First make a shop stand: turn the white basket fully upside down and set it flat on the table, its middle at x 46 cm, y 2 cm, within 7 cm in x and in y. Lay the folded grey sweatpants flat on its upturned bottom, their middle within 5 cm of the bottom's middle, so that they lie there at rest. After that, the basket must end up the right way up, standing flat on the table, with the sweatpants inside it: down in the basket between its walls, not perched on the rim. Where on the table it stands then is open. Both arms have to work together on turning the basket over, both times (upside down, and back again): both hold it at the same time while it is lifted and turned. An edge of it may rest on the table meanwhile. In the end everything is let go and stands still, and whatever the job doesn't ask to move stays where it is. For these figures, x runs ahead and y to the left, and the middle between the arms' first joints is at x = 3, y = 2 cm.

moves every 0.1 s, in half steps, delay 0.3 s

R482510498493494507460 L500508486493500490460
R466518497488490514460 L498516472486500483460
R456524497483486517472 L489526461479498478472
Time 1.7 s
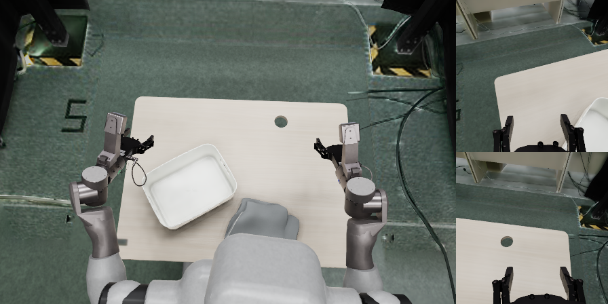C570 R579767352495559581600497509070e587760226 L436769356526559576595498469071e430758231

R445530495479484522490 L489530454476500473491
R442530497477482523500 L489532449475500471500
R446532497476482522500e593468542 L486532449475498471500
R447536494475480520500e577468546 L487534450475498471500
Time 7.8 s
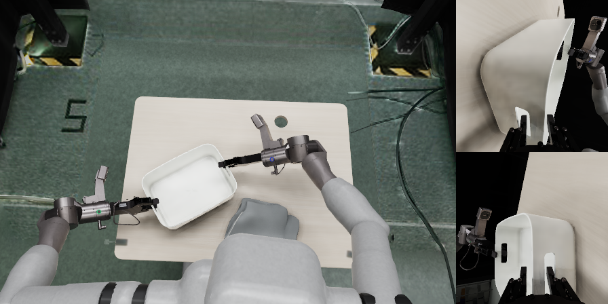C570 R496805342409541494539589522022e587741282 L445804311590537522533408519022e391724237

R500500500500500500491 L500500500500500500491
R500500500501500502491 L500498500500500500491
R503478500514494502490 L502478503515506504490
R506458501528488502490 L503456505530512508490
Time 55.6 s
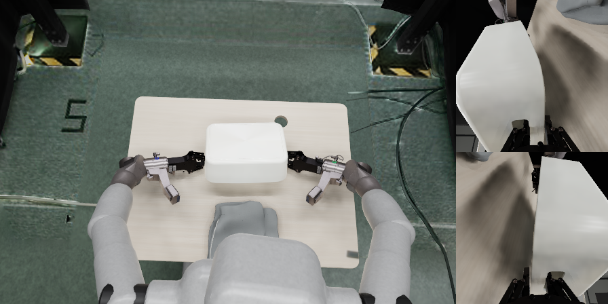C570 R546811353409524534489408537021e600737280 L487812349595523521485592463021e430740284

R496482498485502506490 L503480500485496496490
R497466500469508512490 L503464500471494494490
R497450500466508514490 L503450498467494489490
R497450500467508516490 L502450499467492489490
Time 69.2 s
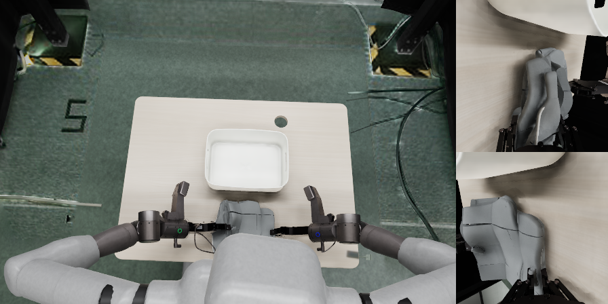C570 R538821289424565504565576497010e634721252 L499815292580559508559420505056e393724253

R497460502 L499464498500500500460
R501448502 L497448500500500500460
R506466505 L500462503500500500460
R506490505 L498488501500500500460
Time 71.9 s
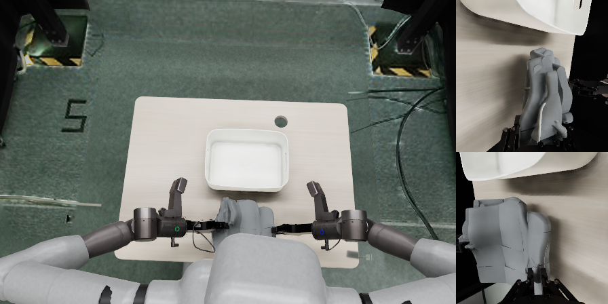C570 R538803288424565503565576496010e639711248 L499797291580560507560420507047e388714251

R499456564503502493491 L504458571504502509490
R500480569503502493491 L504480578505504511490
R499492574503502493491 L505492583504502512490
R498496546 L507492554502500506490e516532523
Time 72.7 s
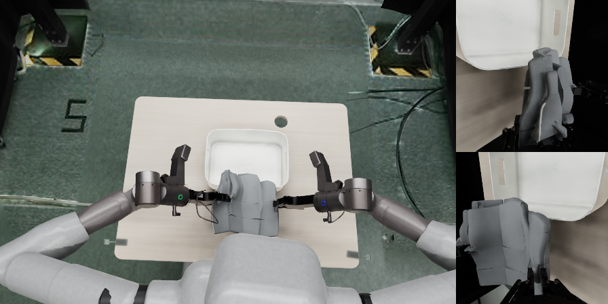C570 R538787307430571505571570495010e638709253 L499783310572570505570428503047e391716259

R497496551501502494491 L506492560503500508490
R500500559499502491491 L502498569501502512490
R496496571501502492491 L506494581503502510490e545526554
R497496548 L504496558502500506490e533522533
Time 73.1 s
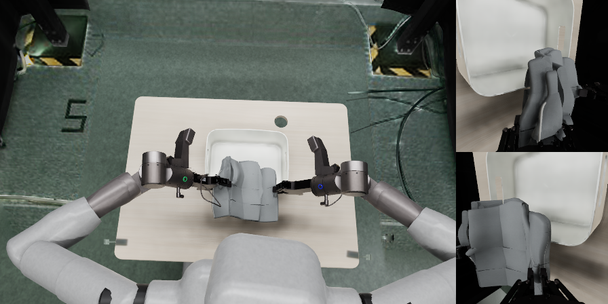C570 R538787318433574506574567493009e634713259 L499783321566575505575434503047e396721267

R497498548501502494491e476522525 L506496557502500506490
R500502559499502491491e468526535 L501500568502502513490
R495500569500504493491 L504498578502502516490
R497506561501502487491 L504510571502500520490
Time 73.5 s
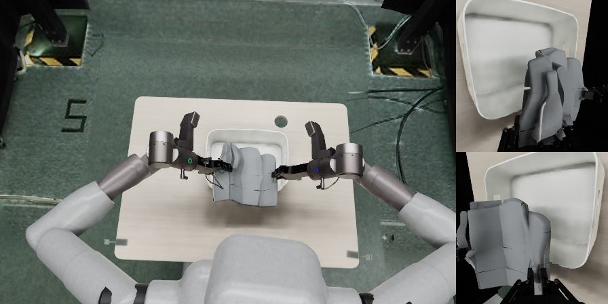C570 R538786330438578507577563493009e629716267 L500783334560580504580439501047e404725276

R498514556500502483491 L508522563502500523490
R495524531498500480491 L502540538501500533490
R495532511498500477491e463524524 L502550516503500539490
R493536500498500477491e463530517 L502554503505500538490
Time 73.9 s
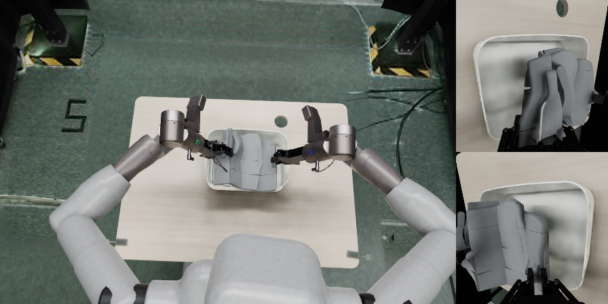C570 R537787342443582508582557491009e623719274 L500786346550587504587450499047e413727284

R490538497497500478491 L501556502504500537490
R493538497499500481491 L498552501502500530490
R494536499500500486491 L500546500500500524490
R500526497499500491491e480526499 L497530500500498514490
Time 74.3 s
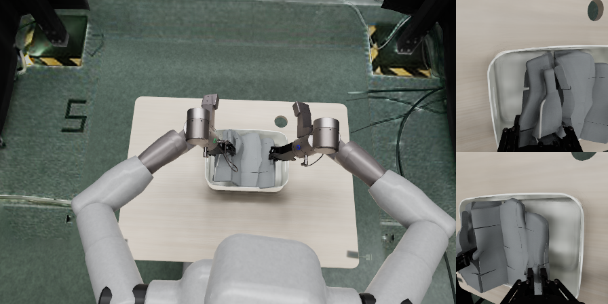C570 R537794344460591507591541490009e615723280 L500797349522597507597478498047e425728292

R502526496498500494491e483530493 L497526500500498510490e514490512
R499528496 L497528500500498507490e511490512
R499528496498498497491 L497528500500500507490
R497524495 L500524497499500506490
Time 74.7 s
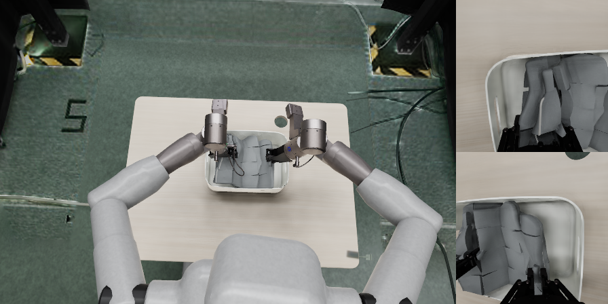C570 R536799345467594507594534490009e611726282 L500804349511599508599489498047e432729295

R495520493499500498491 L505520497
R494520492e490520493 L507516495500500503490
R494520492499498498491e487522492 L508516494
R493516490 L511514492498500501490
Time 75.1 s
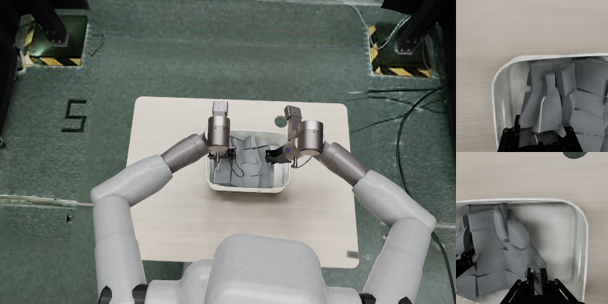C570 R537803345469595507594532489009e609728281 L498808350507599508600493498046e434728296

R490514490 L514514492
R490514490497498500491 L514512492500500500490
R489510491 L514510492
R486506490 L514508492
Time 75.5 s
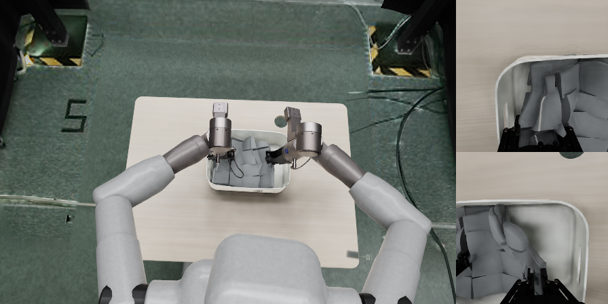C570 R538806346471595508595530489009e607730281 L498810350504600508600496498046e435729296

R486502490 L514506492
R486502490 L514506492
R486502490 L514506492
R486502490 L514506492
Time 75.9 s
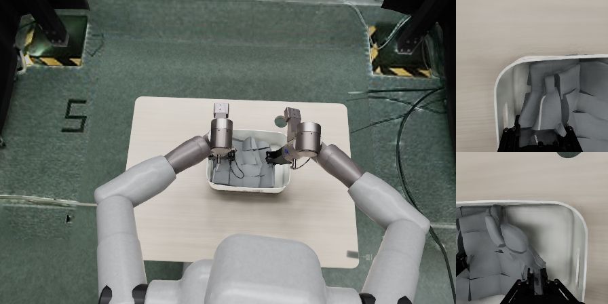C570 R538807346472596507595529489009e607731281 L498811350503600509600497498045e436729296

R486502490 L514506492
R485502489 L514506492
R485500489500498503519 L514504492498500497515
R486498490500498503519 L514502492498500497515
R487480489500496503515 L513482491498500497514
R493462490 L511462492498500497512
R499464498500500493500 L504442502500500497507
R500476500498500487500 L500430510501498494500
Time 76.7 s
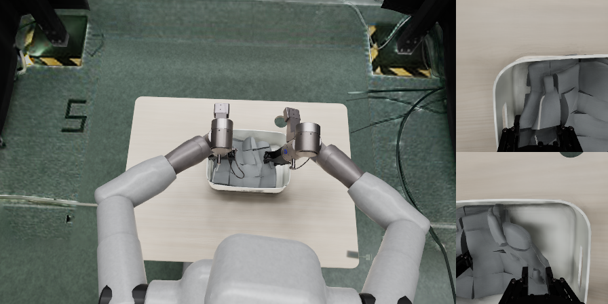C570 R536805345470595507595530489027e607730281 L499810349504600508600496497053e435728296

R486474498498498487500 L508438511503498493500
R482470498500498486500 L516452508503498493500e490470514
R483504497501498492500 L518498504e503484510
R486542498 L507538507
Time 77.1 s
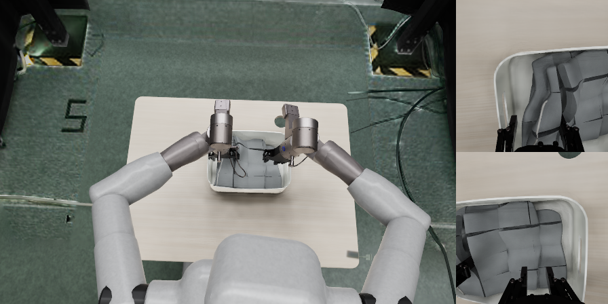C570 R536799345478597506597523488028e606729283 L500799349507599507600493497060e433726297

R497572492 L503566498
R499578491 L502574496
R499566488 L501560494
R499552488 L501544494
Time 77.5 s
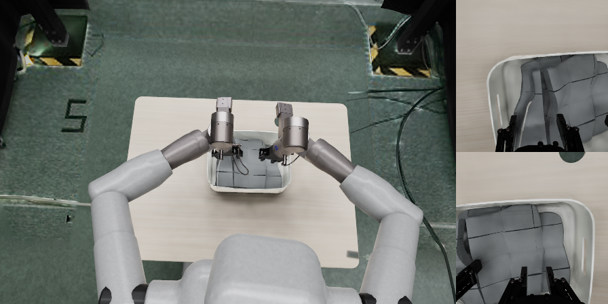C570 R534803346481598507597520489028e602729285 L502804350509599508600491497060e434725298

R499506491 L503498498
R499466491 L503460498
R506424498504500509500 L493420507504496485500
R513404501507504517500 L478402513506492471500
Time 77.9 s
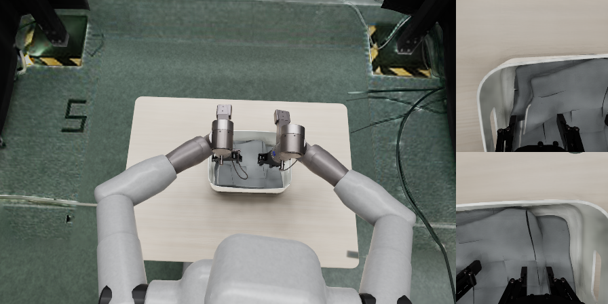C570 R534812345481598506597519489028e602731284 L502812348509599507600492497060e434727296

R536408499509510520500 L457404516507488465500e402486459
R545418498509512520500 L456412514507488465500e407490448
R559442493508512519500 L449436507506486467500
R561458493509510520500 L441452507506486467500
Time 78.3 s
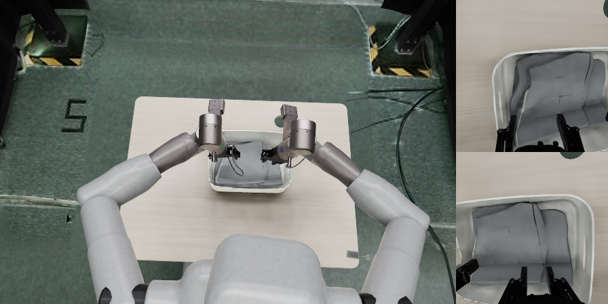C570 R536797345473596509595528487028e608728281 L500797349522597509598478500060e424724293

R547480491505508514500 L452474505504490478500
R529496489500504507500 L471490504500492490500
R510500490499502506500 L487494502500496493500e493516480
R513500494501502504500e506510481 L488494504501496492500e495520479
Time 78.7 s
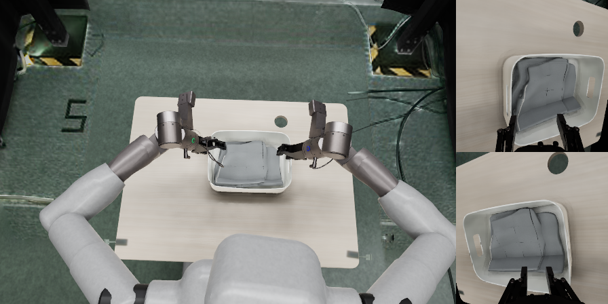C570 R548784345461590519588543481028e622724271 L489784350545588516589454507060e408723282

R511498495e505512479 L488496504501496492500
R511502492501502504500 L488496504500496493500
R507502493 L488496504499496496500
R504504492 L492496503
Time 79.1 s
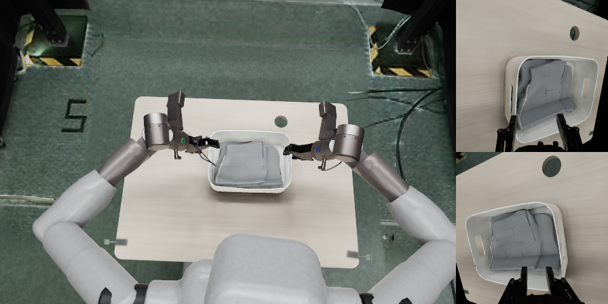C570 R550783344458588520586546480028e625724267 L487783350549585517586449508060e405724277

R499502496 L496498505e502510496
R499502496 L498498504e505510497
R498502497
R498502497
